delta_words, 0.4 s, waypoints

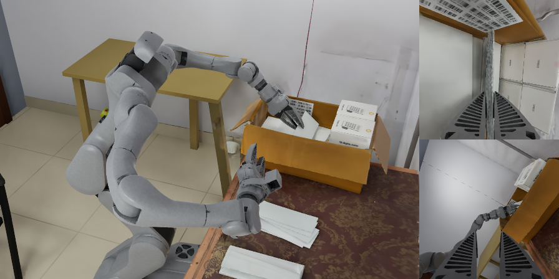R 160 931 1279, 19 0 98, 46 88 -9, 49. L 394 1123 1740, 69 66 -30, 62 -75 -23, 15. Base. Camera 1301, 0 56 83, 100 0 0

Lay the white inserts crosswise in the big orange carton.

R right 0 tipaway 0 open 1 L away 1 tipaway 0 open 20 B500500500
